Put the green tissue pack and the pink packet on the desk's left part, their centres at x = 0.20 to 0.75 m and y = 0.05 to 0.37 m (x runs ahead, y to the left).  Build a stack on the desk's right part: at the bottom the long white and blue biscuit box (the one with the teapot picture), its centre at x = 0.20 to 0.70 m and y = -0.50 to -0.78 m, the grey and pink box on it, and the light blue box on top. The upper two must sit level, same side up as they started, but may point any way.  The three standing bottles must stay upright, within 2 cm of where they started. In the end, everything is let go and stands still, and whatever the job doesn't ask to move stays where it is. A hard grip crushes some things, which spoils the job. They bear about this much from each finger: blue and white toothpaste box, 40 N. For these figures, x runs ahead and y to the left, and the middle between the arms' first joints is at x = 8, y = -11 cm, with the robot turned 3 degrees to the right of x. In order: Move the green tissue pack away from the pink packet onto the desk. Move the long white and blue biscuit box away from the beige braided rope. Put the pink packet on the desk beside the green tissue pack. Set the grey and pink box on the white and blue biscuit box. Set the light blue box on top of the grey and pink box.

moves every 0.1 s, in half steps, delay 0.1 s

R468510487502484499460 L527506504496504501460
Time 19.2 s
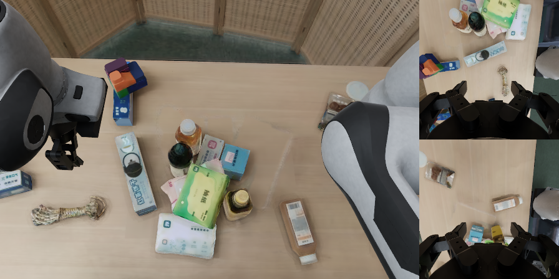C567 R567650299501600499496499400085e562565182 L441649306500600501495501400084e437565188

R437518477503470498460 L554510506494506502460
R396530460507450496460 L594518513488512503460
R367540446508438495471 L626526518482514502460
R355544434511432495486 L648534523477516501460
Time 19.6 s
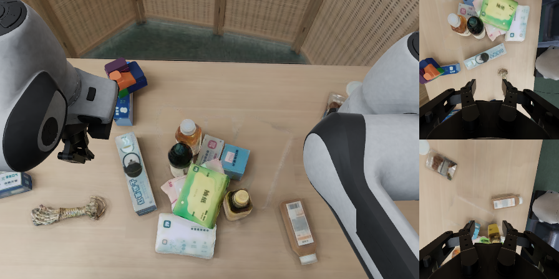C567 R556652297503600499515499401045e565566180 L449650307498600500490500401041e437564191

R353546428512430497500 L655538526472516501460
R359546430513430498500 L654540528472516501475
R361546433513430498500 L653540527471514502490
R363546436511430498500 L652538525471514502500
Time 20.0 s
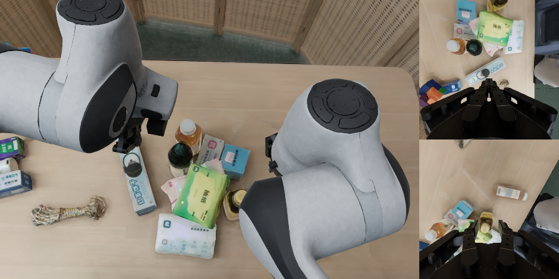C567 R531659287505600507553503415040e573569175 L473655310495599491479490403002e440559207

R364546438509430496500 L653536522471514502500
R364548438509430496500 L650544522471514502500
R361552440507430496500 L647554521471514502499
R363572443504432495500 L626572518472510501499
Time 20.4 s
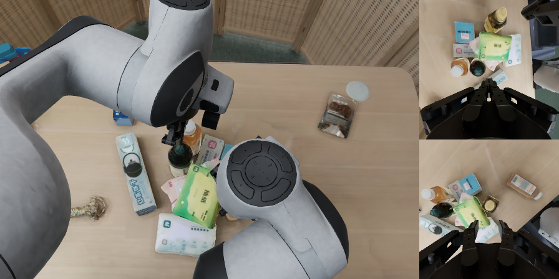C567 R510663278504598517579507439040e577568178 L494661313492598482471481406002e445558225

R366594448501434494500 L607588514477508501499
R392620458497448495500 L574602511479504501499
R417638468494460494500 L553610511487502502499
R451652479492474495500 L533616510491500501499
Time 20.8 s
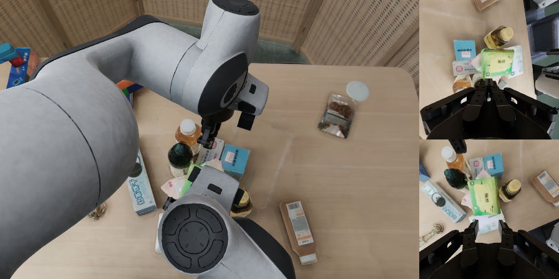C567 R495674273501598522592508461040e574564186 L504672314491596474468473409002e450560239

R474656489492484495500 L519618507
R491644497492492495500 L509606506
R498632501492498495500 L504596502
R498592501493502497500 L502566499
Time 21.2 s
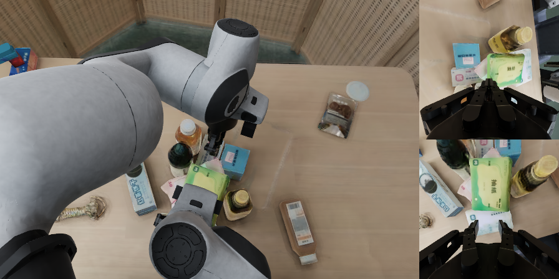C567 R493695272501598520595506468040e560559202 L507689315492596472468471410002e453563250

R494558499494502499500 L499540498
R494530499 L499520498
R493514500 L499510498
R493508500 L499508498
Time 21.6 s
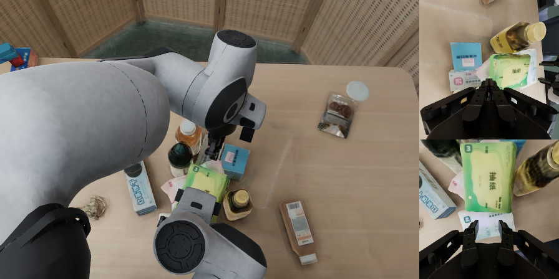C567 R493700271501598518595505468040e555558208 L507691315492595471468470410002e454564253

R494508502 L497508499
R496508501 L499508498
R498508501 L499508498
R498508501 L499508498
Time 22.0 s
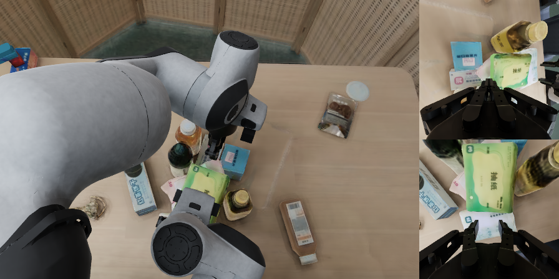C567 R492700271501598519594505467040e554558209 L507692315491596472468471410002e454564253

R499506498 L499506498
R499504498 L500504500
hold
hold
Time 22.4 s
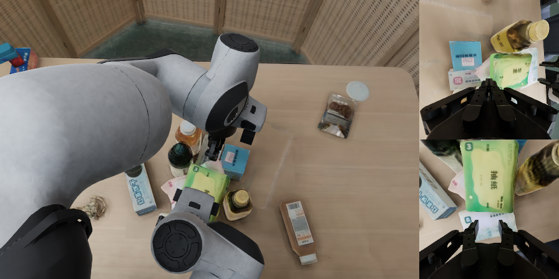C567 R492701271501598518594505467040e553558210 L507692315491596472468471410002e454564253

hold
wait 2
R503524501 L502522499
R503550501500502500500 L503546498500502500499
R504566502 L502560492
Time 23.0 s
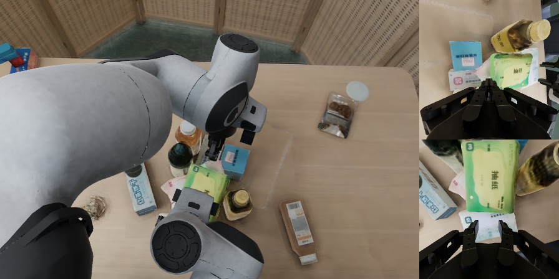C567 R492703272502598521594505468040e551558215 L507695315491596473468471410002e454565255

R506574501494504502500 L500568486
R503560505491504504500 L497554481
R499542513491504504500 L495538477
R501522531492502503500 L486520464
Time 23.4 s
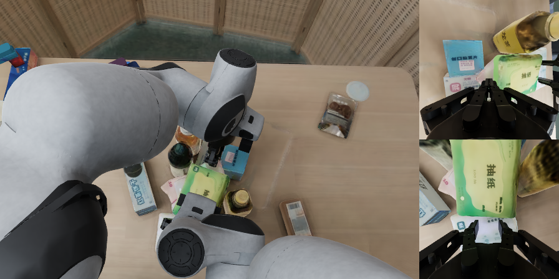C567 R494711273501598520594506466040e548559225 L507703313491595472467470410002e455567258

R506508542 L477510450
R512498547 L475506443
R523490557 L469504430
R524486556 L469504430
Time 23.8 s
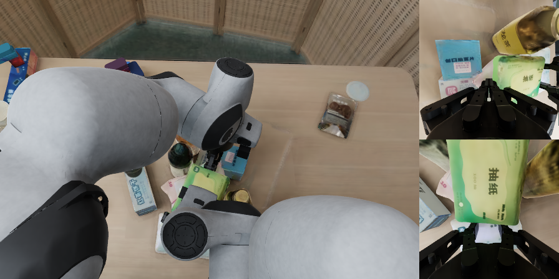C567 R493713275499599517594506465040e548560233 L506705311492596475467474409002e455566257

R525484553 L470506431493500504499
R525478550504500495500 L468504432492500505499
R528472546506500494500 L471504433490500507499
R530448543507498493500 L469490430488500508499
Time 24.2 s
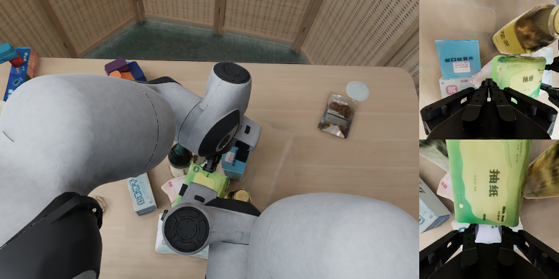C567 R493713276499599513593506464040e548560231 L506705311493597478466476409002e455565255

R531424537510498493500 L466476429488500508499
R533386536515496493500e541484306 L465446427487500506499
R533348533519496492500 L464416426487500506499
R528316532521496496500 L464386426487500506499
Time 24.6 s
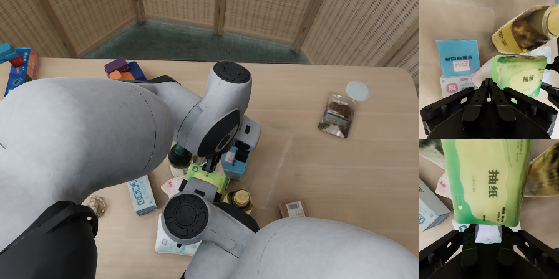C567 R493708275501600509594502465040e550559221 L506700311492597479466477409002e454564251

R523298532521498499500 L464368423486500504499
R525288534518500502500 L467352424483500504499
R527288535514500503500 L469344423483500504499
R529342534510500505500 L470390421481502503499
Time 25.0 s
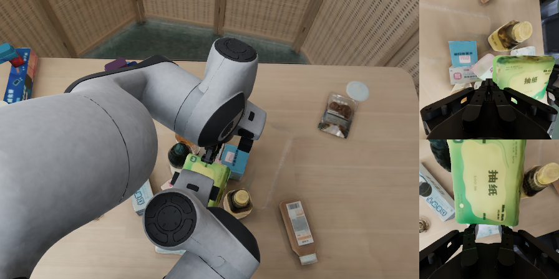C567 R492683275505599515594501465040e561559199 L505679311491598482468480408002e450559239

R531394533507498507500 L470440421478502503499
R530442531506498506500 L471486419475502502499
R530468528503498505500 L470514417473502503499
R528476529 L470520417473502503499
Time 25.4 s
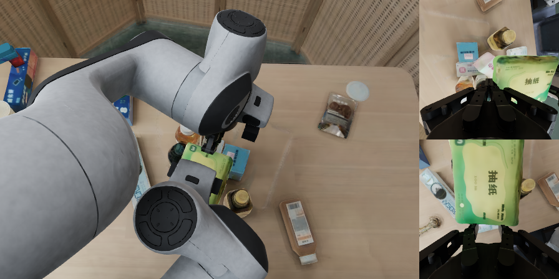C567 R492673275504599517594502466040e568562189 L505670312492598484468482407002e448558232

R530476531503500505500 L469518420473502503499
R530476531503500505500 L469516420473502503499
R530476531503500505500 L469516420473502503499
R530476531503500505500 L469516420473502503499
R497476554503492505500 L442516440473494503499
R465476575503484505500 L413516461473486503499
